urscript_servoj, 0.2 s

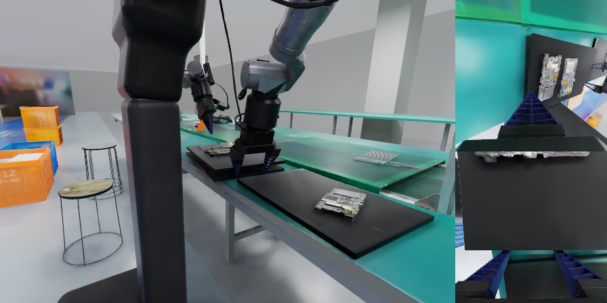R joints -38 -74 83 -123 -44 39 -100, 182 -204 14, 4 34 -94, 99 -12 0, 87. L joints 0 38 -10 -125 57 88 60, 235 158 91, 8 -44 -90, -2 -90 44, 0. Camera -213 -724 232, 50 83 -23, 86 -52 0
servoj([-0.6613, -1.2980, 1.4443, -2.1500, -0.7635, 0.6806, -1.7434]) # right
rq_move(41) # right
servoj([-0.0064, 0.6712, -0.1728, -2.1876, 0.9928, 1.5358, 1.0422]) # left
rq_move(255) # left

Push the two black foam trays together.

servoj([-0.7010, -1.2312, 1.4336, -2.1454, -0.7766, 0.7398, -1.7341]) # right
rq_move(43) # right
